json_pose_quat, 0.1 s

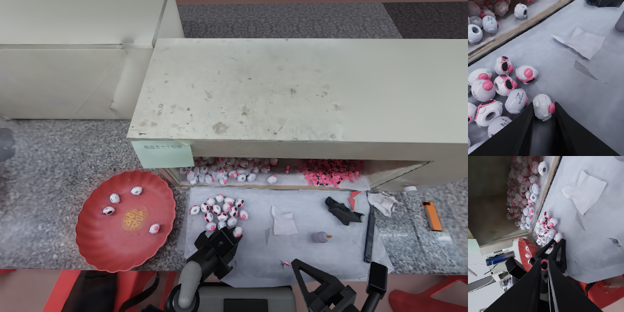R 337 -75 114, 70 49 -51, -42 -29 -86, 7. L 399 48 0, 56 -63 -53, -75 -67 0, 23. Camera 371 44 538, 43 2 -90, 2 -100 -1
{"right": {"position": [0.337, -0.075, 0.114], "rotation": [0.440, -0.770, 0.404, -0.226], "gripper": 0.007}, "left": {"position": [0.399, 0.048, 0.000], "rotation": [0.199, 0.798, -0.358, 0.443], "gripper": 0.023}}

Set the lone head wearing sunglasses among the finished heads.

{"right": {"gripper": 0.003}, "left": {"position": [0.399, 0.048, 0.004], "rotation": [0.197, 0.796, -0.363, 0.443], "gripper": 0.018}}
